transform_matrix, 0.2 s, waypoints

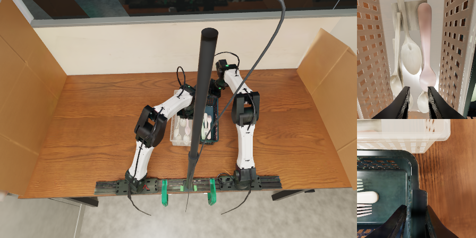R 486 -135 92, 10 40 -91, 99 -14 4, 21. L 335 -3 99, 13 6 -99, -13 -99 -8, 22. Camera -199 46 985, 51 -1 -86, -3 -100 -1
right matrix: 0.113 0.989 0.097 0.486 0.905 -0.143 0.400 -0.135 0.410 0.042 -0.911 0.092; gripper: 0.021
left matrix: 0.983 -0.134 0.127 0.335 -0.143 -0.988 0.059 -0.003 0.118 -0.076 -0.990 0.099; gripper: 0.022

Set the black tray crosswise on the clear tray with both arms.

right matrix: 0.118 0.988 0.100 0.471 0.905 -0.149 0.400 -0.145 0.410 0.043 -0.911 0.092; gripper: 0.010
left matrix: 0.938 -0.143 0.316 0.299 -0.136 -0.990 -0.042 -0.039 0.319 -0.004 -0.948 0.150; gripper: 0.021
